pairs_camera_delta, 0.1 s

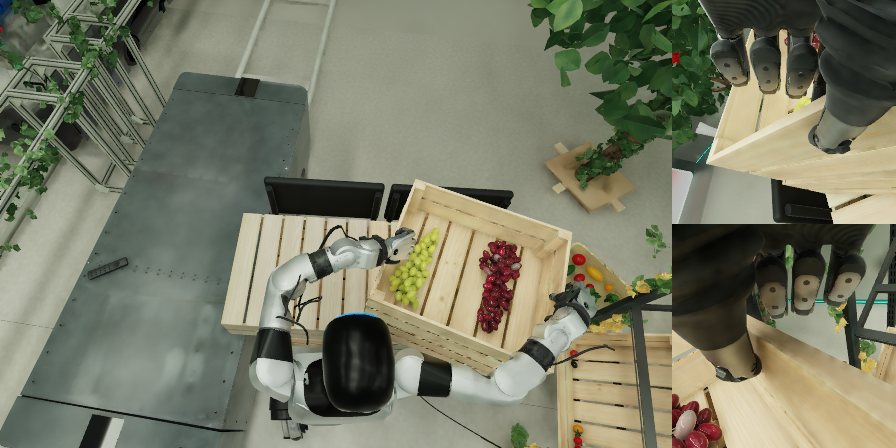R 547 170 932, -13 -3 99, -87 48 -10, 24, tips 9 -75 137, 9 -114 140, 14 -82 88, 27 -83 81, 44 -87 80. L 146 47 991, -11 -11 99, 99 2 11, 12, tips 10 84 134, 7 110 136, 12 85 87, 24 86 79, 40 92 76. Camera 1422, 1 -48 -88

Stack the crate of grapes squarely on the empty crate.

R: position x=-2 y=-5 z=-1 rotation rx=+0.9 ry=+0.1 rz=-1.7 grip=-24 thumb thumb_x=+0 thumb_y=+1 thumb_z=+0 index index_x=+0 index_y=-1 index_z=+0 | L: position x=-1 y=-8 z=-2 rotation rx=+1.5 ry=-0.3 rz=-1.3 grip=-12 thumb thumb_x=+0 thumb_y=+0 thumb_z=+0 ring ring_x=+0 ring_y=+0 ring_z=+0
